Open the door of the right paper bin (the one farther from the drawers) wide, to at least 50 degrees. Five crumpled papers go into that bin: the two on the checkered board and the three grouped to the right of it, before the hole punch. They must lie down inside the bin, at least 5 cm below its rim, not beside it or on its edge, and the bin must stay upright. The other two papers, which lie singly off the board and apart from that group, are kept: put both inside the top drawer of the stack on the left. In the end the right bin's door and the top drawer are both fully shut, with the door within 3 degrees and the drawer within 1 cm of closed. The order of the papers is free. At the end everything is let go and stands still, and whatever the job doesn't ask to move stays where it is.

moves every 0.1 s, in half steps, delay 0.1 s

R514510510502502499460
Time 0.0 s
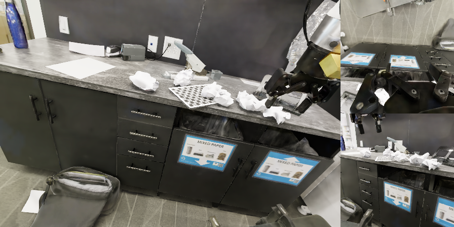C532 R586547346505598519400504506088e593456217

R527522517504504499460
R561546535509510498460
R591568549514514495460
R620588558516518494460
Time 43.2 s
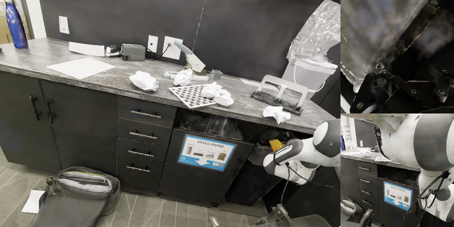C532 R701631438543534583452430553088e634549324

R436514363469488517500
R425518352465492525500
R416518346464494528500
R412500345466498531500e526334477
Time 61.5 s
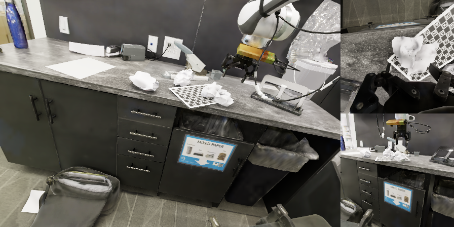C532 R586560437498598518402494520088e593463310

R515498497
R515498497
R513498497
R507500498
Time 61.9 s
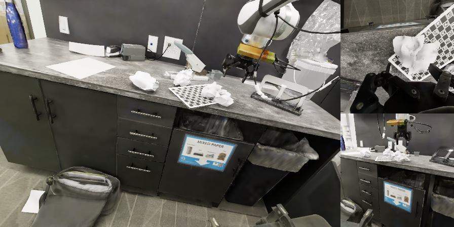C532 R587559438499598517402495521088e592464310

hold
hold
hold
hold
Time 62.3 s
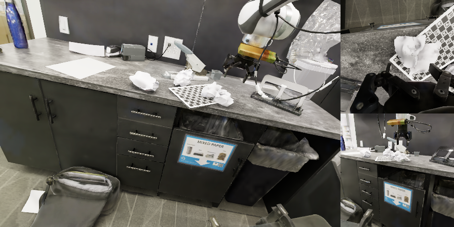C532 R588559437499599517402495521088e592464310

hold
R499520506500498500500
R497538512498496500500
R495568519498494500500
R495588528500492500500
R497590530502494500500
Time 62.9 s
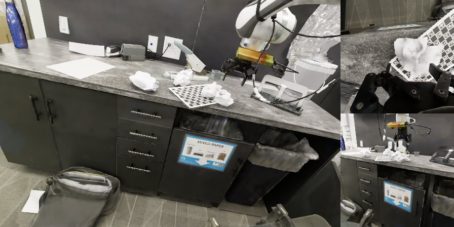C532 R587563437499599515402496520088e592465312

R497586528504496501500
R498568526
R498554524506498501500
R499530520506498499500
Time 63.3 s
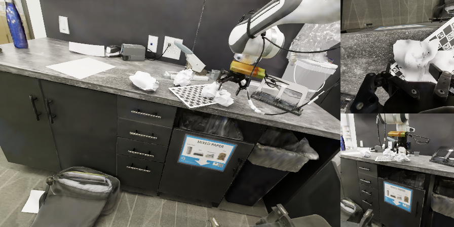C532 R587577439498599514402496519088e592471318

R500514516506498499500
R501502513
R500496510
R500496510504498499460
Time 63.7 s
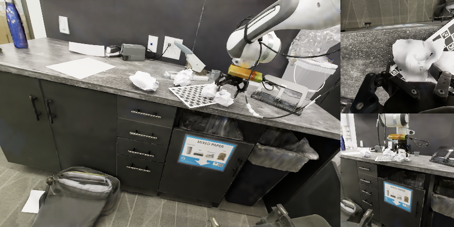C532 R587582441498599514402496519088e592473320

R500498508504498499460
R501498506504498501460
R501500504502498500460
R502502500500498500460
